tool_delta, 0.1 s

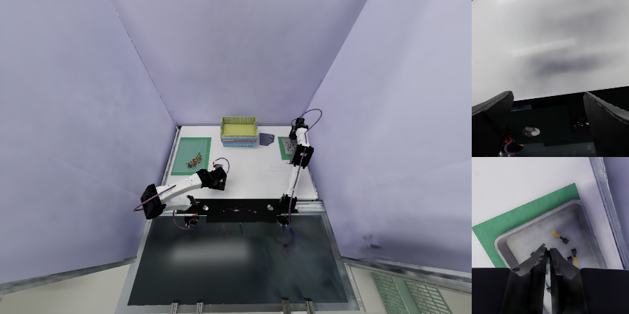R 492 897 739, 22 84 50, 92 0 -40, 6. L -132 867 297, 5 93 36, 99 1 -17, 85. Camera 954, 1 85 52, 100 -1 0

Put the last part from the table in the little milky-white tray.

R487500518500498500496 L500500500500500500501
